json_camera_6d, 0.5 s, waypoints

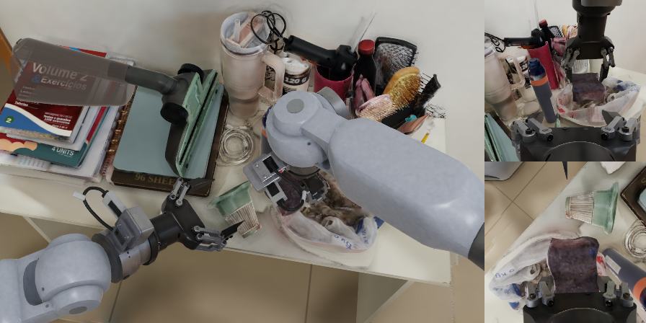R 106 40 916, 8 27 96, -58 -77 27, 68. L -26 68 851, 68 -27 68, 58 77 -27, 90. Camera 965, 0 -49 -87
{"right": {"position": [0.106, 0.040, 0.916], "rotation": [-0.813, 0.576, -0.092, -0.577, -0.771, 0.268], "gripper": 0.068}, "left": {"position": [-0.026, 0.068, 0.851], "rotation": [0.452, -0.582, -0.676, 0.580, 0.768, -0.273], "gripper": 0.090}}

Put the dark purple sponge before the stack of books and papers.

{"right": {"position": [0.079, 0.032, 0.915], "rotation": [-0.823, 0.561, -0.091, -0.563, -0.782, 0.267], "gripper": 0.027}, "left": {"position": [0.002, 0.070, 0.853], "rotation": [0.470, -0.568, -0.676, 0.564, 0.782, -0.265], "gripper": 0.090}}
